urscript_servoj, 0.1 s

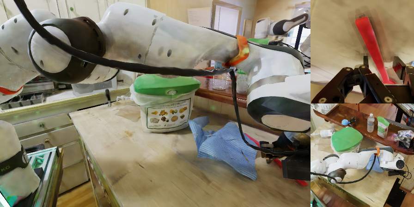R joints -24 64 -10 -51 46 116 -99, 771 -305 14, 36 38 -85, -76 65 -3, 43. Camera 290 -517 347, 35 88 -33, 92 -38 -4
servoj([-0.4233, 1.1200, -0.1808, -0.8981, 0.8054, 2.0315, -1.7339])
rq_move(126)

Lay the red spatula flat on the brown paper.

servoj([-0.4335, 1.1378, -0.1749, -0.8626, 0.8027, 2.0173, -1.7259])
rq_move(248)
